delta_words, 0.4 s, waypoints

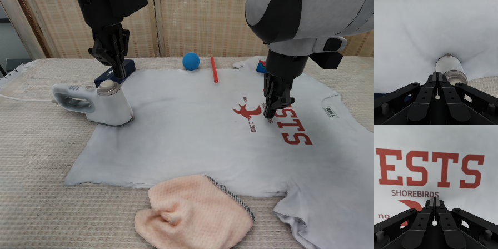R 199 312 387, 0 100 -2, 1 -2 -100, 1. L -167 218 435, 0 100 1, -27 1 -96, 1. Camera 346, -2 67 74, 100 3 0

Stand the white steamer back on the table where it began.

R right 0 close 1 L left 43 up 13 near 7 tipaway 0 open 55
